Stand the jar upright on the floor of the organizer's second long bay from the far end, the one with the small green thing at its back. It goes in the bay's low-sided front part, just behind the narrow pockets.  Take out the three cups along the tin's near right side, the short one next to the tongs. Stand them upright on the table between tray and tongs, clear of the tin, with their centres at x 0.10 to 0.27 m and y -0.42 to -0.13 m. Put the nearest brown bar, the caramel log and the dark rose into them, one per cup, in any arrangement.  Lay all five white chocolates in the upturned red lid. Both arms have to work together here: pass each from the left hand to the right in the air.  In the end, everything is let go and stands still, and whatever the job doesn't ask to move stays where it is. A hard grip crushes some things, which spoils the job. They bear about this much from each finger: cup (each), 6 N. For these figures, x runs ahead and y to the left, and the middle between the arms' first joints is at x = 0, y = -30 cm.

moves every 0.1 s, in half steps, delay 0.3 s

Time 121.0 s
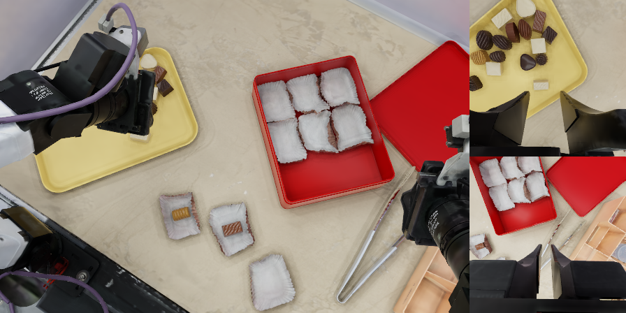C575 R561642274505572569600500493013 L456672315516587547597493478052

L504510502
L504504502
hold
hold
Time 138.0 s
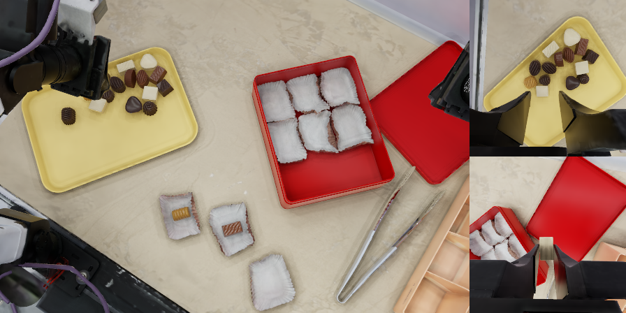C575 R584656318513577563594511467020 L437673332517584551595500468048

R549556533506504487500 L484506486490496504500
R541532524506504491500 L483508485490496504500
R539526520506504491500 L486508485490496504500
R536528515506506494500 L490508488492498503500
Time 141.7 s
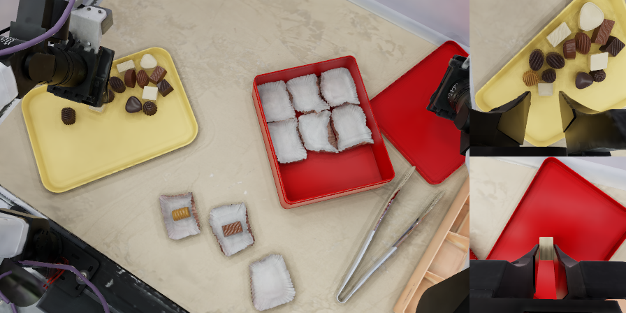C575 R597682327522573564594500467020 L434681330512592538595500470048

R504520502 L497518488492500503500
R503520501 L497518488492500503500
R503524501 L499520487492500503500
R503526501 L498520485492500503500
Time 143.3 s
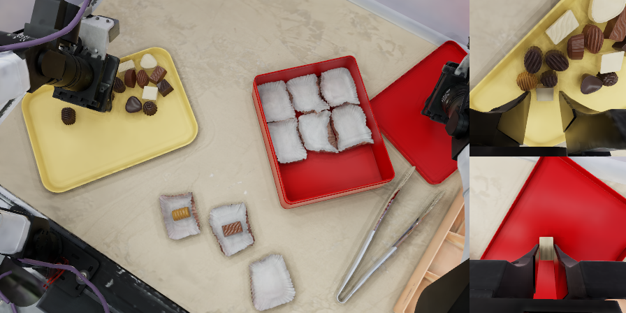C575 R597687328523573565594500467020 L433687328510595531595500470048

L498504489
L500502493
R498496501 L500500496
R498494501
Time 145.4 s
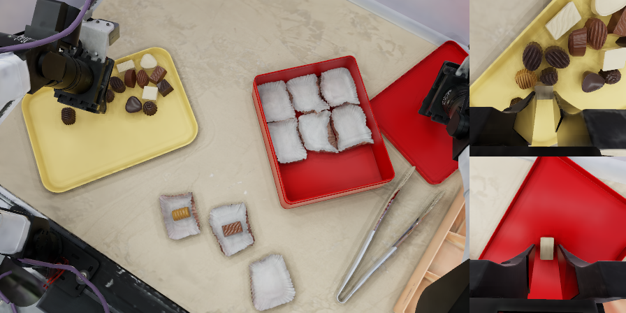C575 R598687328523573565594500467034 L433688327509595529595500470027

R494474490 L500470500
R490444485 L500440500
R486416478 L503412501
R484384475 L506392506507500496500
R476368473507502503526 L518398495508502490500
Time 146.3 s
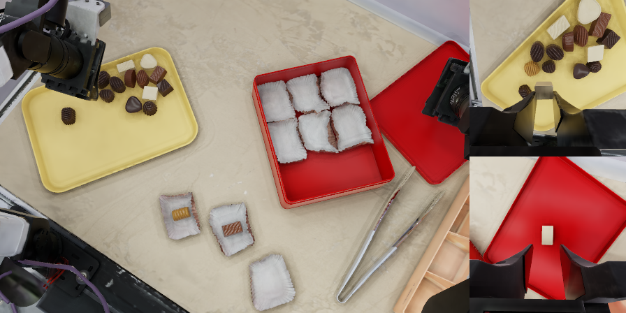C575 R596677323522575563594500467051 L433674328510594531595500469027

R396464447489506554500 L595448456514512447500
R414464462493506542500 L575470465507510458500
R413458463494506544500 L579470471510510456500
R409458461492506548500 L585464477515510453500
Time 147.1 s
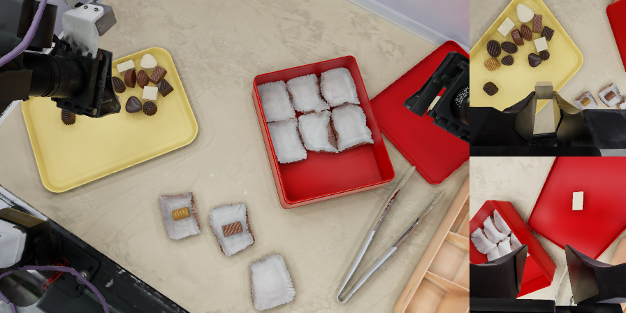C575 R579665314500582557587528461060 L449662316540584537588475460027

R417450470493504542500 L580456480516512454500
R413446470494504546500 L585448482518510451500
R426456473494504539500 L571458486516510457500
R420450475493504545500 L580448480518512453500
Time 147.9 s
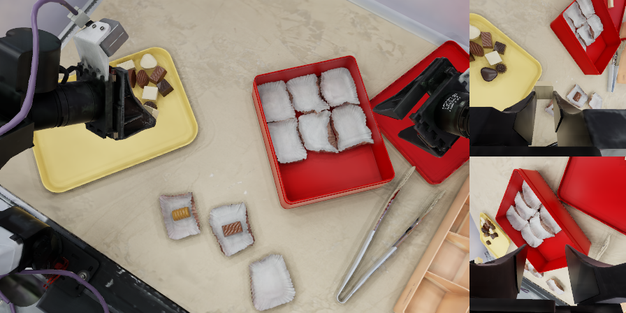C575 R563660308474582551571552453060 L466655309566562541574454451027

R429442481494504539500 L565446487517510456500
R421440476493504545500 L573438480520510452500
R415440471490504549500 L578426484522508448500
R428448472492502540500 L564436488519506455500
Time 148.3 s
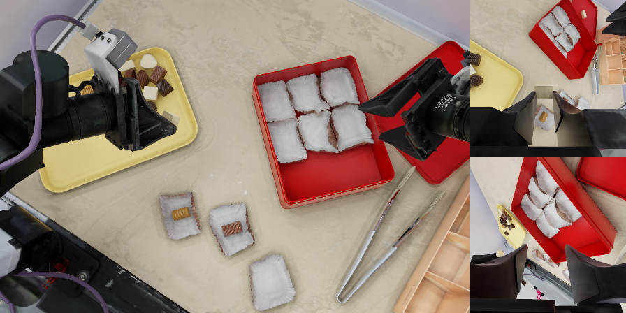C575 R554656307462578549560562449060 L476653304577549540563446445027

R419450466491502546500 L569428482521508451500
R412450466492504550500 L570422487524504447500
R428462468492504543500 L557434490519504455500
R421452472494504544500 L565432483520506452500
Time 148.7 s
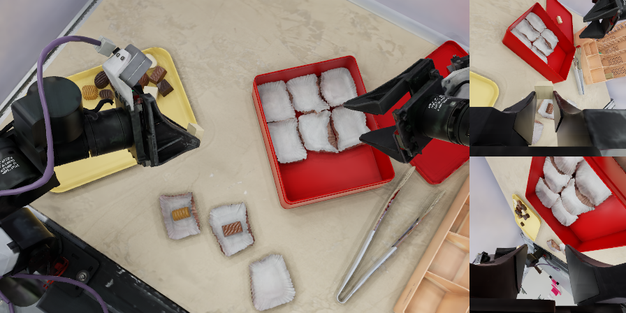C575 R546650305450572548547569445060 L485649299586534537550439439027

R418446476497504547500 L566420484522504446500
R433454476497502540500 L555428489520502452500
R430452475498502542500 L554426480520504452500
R435452479500502540500 L545416488520500449500
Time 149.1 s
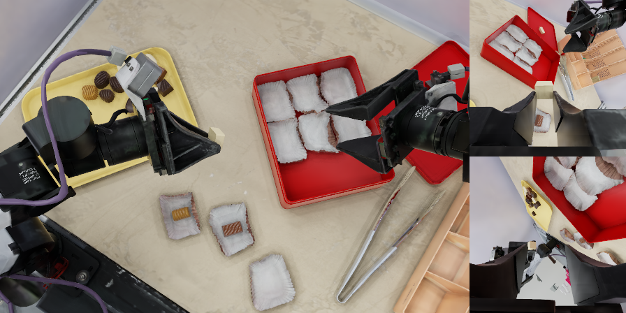C575 R537647300440565546533573440060 L494645296592519535538436434027

R436458474497502540500 L545418486520502449500
R448460481499500532500 L533434484517502459500
R455460486500500531500 L514436496514500465500
R460464485501500528500 L501440502511498472500
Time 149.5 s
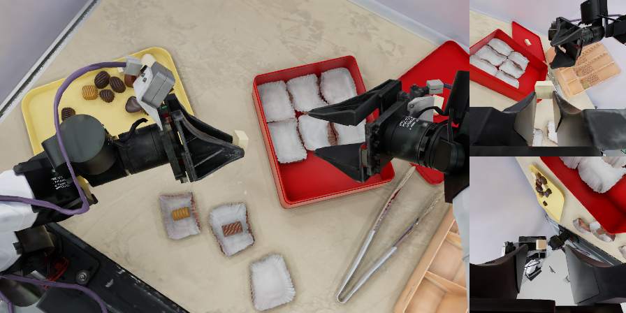C575 R529644297431556546519575436060 L502642292594503533527435429027

R461470480498500527500 L497450499508498479500
R461470480499498524500 L497466499505500482500
R465468482499498522500 L497472499505500485500
R468470483500498519500 L496474498504500488500
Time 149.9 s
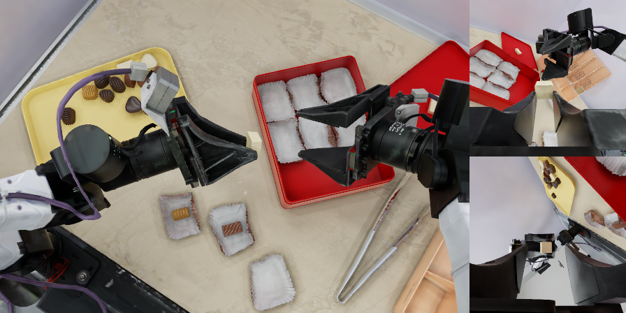C575 R524642296426549547509575435060 L506638291595493532520436426027

R468474480500496519500 L498482497502500492500
R468476480500496519500 L499488498
R474480481499496517500 L499492498
R479482482499496513500
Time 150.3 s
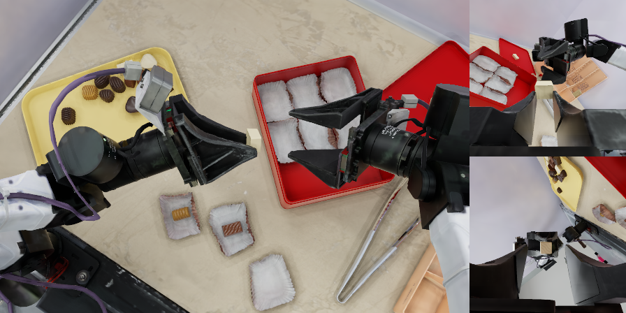C575 R520640296424544547503575434060 L506635291594488532517436425027

R485482484501496509500
R487484482500496507500
R487486482500494507500
R486486481500494507500
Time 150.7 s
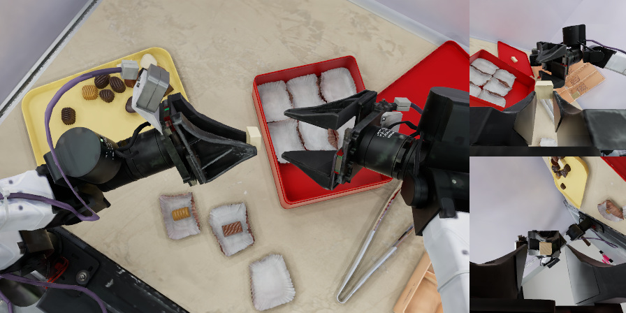C575 R518639295422541548499575434060 L506634291594485532516436425027

R488490484502494506500
R490494488
R494496494
R500500500 L500506500
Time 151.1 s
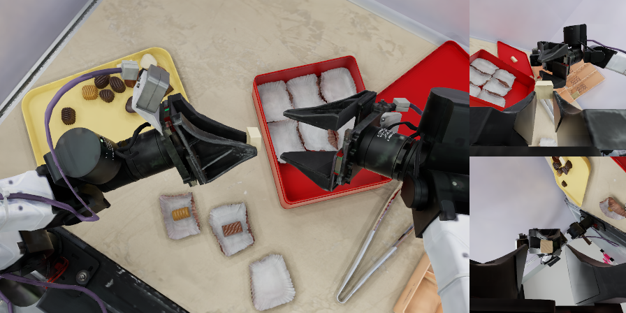C575 R518637294421540547499575434060 L506634291594485532515436425027

L500506500
L500506500
R501504502 L500504500
hold
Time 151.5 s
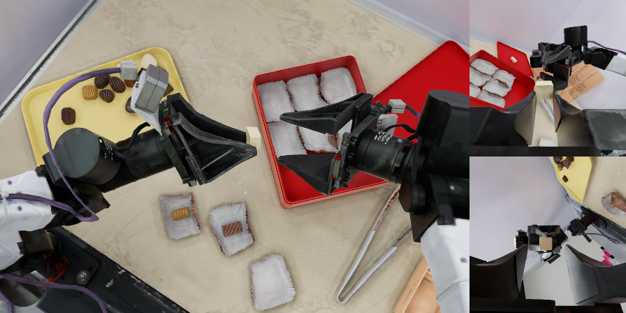C575 R516636293420538546499576434060 L505633291594485532515436425027

R501504502
R501504502
R501504502
hold
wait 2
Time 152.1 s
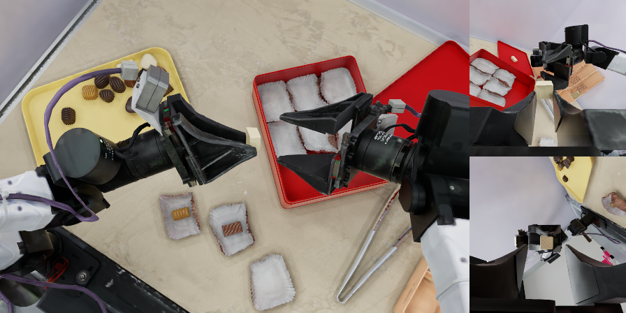C575 R516636293420538546499576435060 L505634291594486532516436425027

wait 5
L515500502
L530500502
L530500502
L535490506
L532470510506498491500
L534464512507498489500
L532464510507498489500
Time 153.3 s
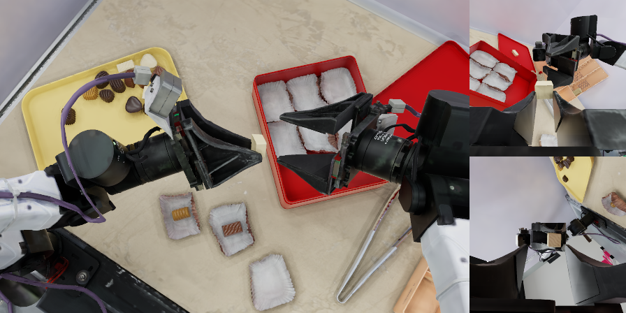C575 R516636293420538546499576435060 L508639290595491531518434427027

L528466511508498490500
L528466511508498490500
L528466511508498490500
L527470509508498490500
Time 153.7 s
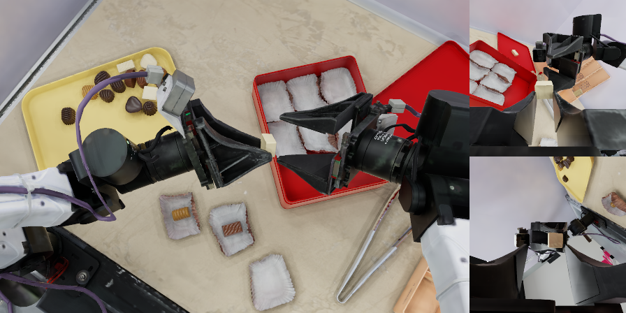C575 R516636293420538546499576435060 L511639291595491532518434427027

L521470508508498490500
L516468507508498490500
L513466509510498489500
L513466509508500490500
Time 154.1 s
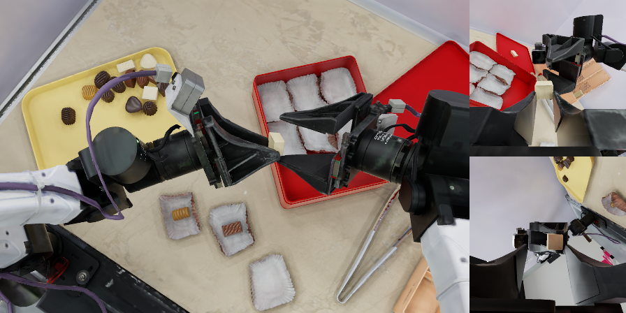C575 R516636293420538546499576435060 L514639291594491532518434427027

L511466507508500490500
L511468507508500490500
L509472506508500490500
L505484504506500494500
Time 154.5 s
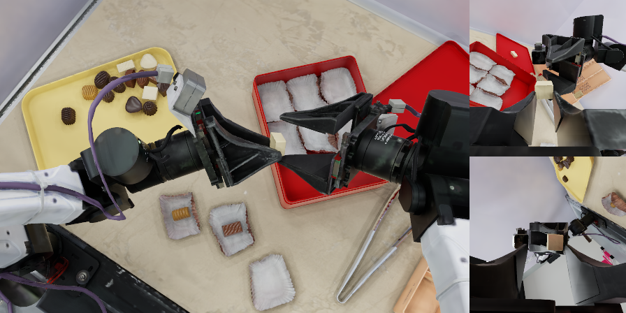C575 R516636293420538546499576435060 L514638291594491532518434427027

L501494502
hold
hold
hold
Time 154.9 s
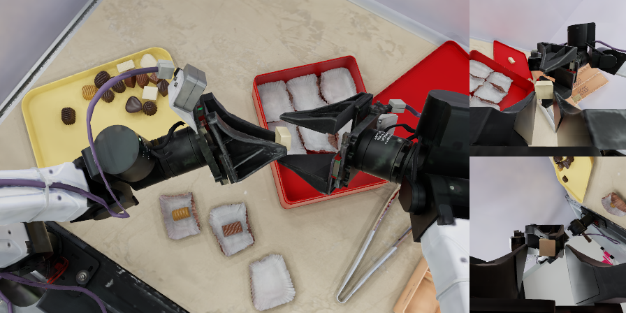C575 R517636293420538546499576435060 L516635292594486532516436425027

hold
hold
R500500500498500501460
R500500500498500501460
R500500500500500500469
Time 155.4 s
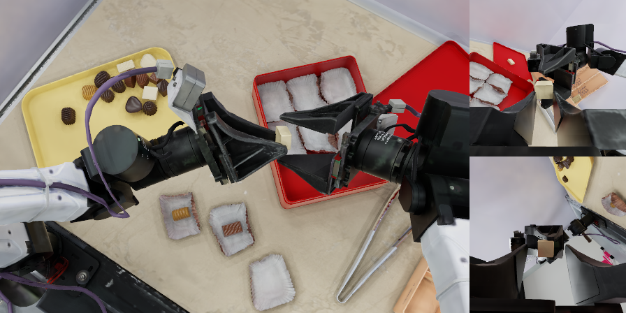C575 R517636293420538546499576435060 L516635292594485532515436425027

R500500500500500500492
R500500500500500500492
R500500500500500500492
hold
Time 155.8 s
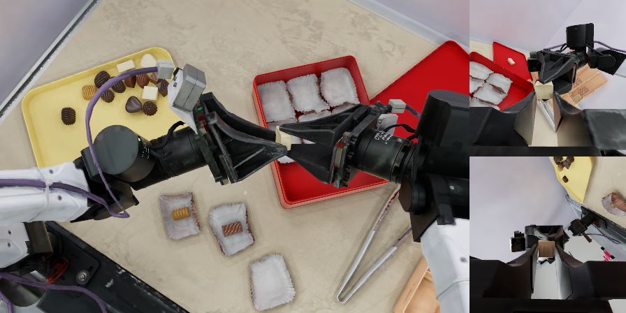C575 R517636293420538546498575434026 L516635292594485532515436425027

hold
L500502500498500501514
L500500500498500501513
L500500500498500501511
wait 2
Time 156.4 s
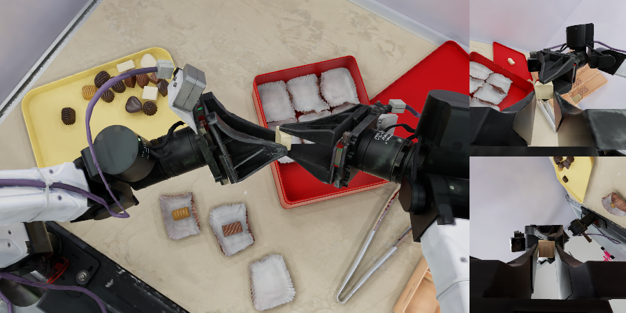C575 R517637293420538546498575434026 L516635292594485532515436425034

hold
L469500500499498503500
L439500501498496504500
L438500499
R520506509505496485490 L435522517490492514505
R540510518511492472490 L446550534482488528505
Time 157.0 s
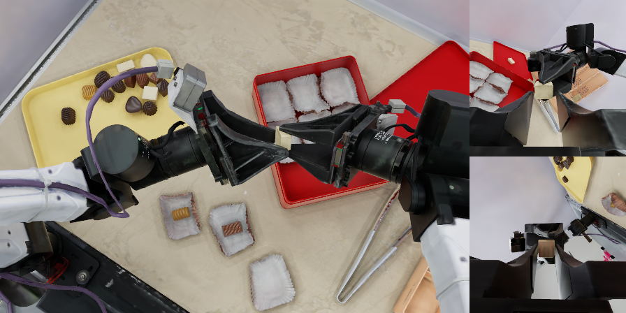C575 R517637293420538546498575434026 L515634292594485532515436425039

R556514526517488459490 L443578552472482541500
R567516524521486454490 L440582559467478545500
R572522516520486449490 L444582561465476546500
R570526513517484449490 L447578562462476545500
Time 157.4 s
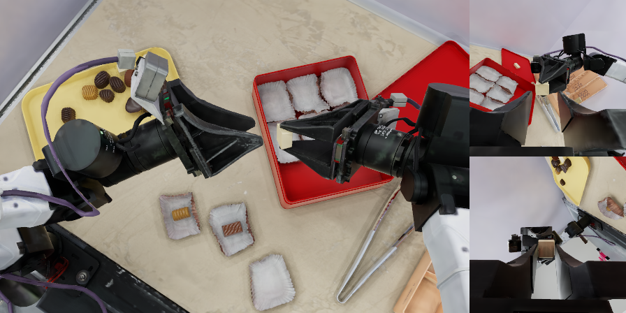C575 R518638296421542545504577436026 L505630296591486538521436426044

R569526511516482447490 L445572563464474544500
R569526511516482447490 L441572563464472544500
R570524510516482447490 L438570563463472542500
R572524509516482447490 L436568564466470543500
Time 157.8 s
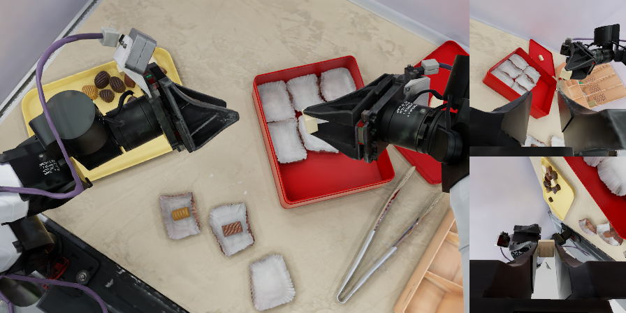C575 R528640302429553546525580446026 L497637306586509551543433439044

R571528505518482446490 L437572566466470543500
R572532497516482447490 L435576565465470546500
R571534493516484447490 L432576564465470546500
R574530501521484447490 L429570564468470546500
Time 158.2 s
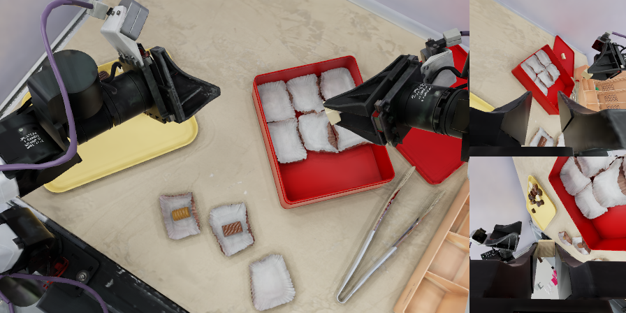C575 R537643306440564547548577457026 L489642317575530559561435456044

R575526510522484446490 L429568564469470545500
R578522515524482445490 L426566563469470545500
R580518523524482445490 L424566562469470545500
R582514529526482444490 L422564561469470545500
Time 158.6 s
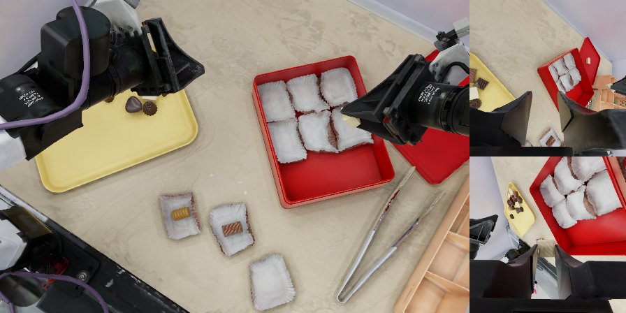C575 R545648306452573548568566467026 L481648328558552563578442475044

R585512537529484444490 L421562559469470545500
R588508542529484444490 L420562557468470546500
R589504548530484443490 L418562554468470546500
R591506547528484442490 L419562551468470546500
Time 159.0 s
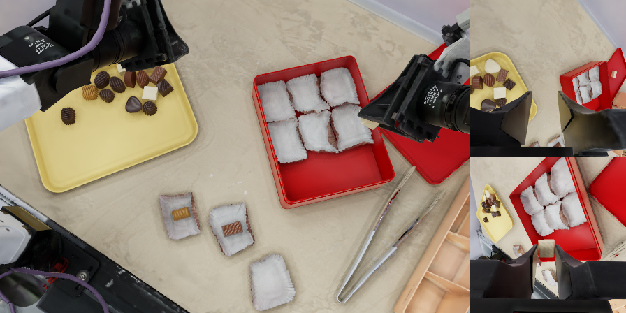C575 R554653308465579551583551479026 L473654339538568562589455494044

R589508551527484445490 L424570536468474544500
R587508552524486447490 L431578525467478542500
R582514552522488453490 L443592503467484535500
R580518551520490457490 L454600491467490530500
